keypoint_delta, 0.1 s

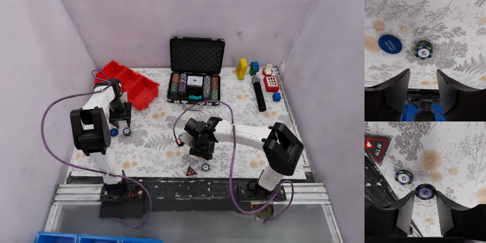R 95 879 347, -14 99 2, 19 1 98, 38. L -308 859 496, 0 100 4, 100 0 9, 50. Camera 935, -2 86 51, 100 2 0

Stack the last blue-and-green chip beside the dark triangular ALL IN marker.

R507500462504497499471497478 L499490500506500506497501505
